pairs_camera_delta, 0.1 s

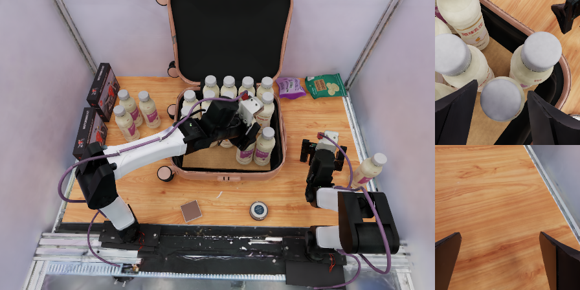R 386 20 995, 41 -64 66, 91 19 -37, 87. L 100 -41 878, 73 -16 66, 55 71 -43, 57. Camera 961, -2 -51 -86

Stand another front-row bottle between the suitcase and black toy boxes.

R: position x=+0 y=+0 z=+0 | L: position x=+1 y=-1 z=-1 rotation rx=+0.6 ry=+0.8 rz=-0.5 grip=+1
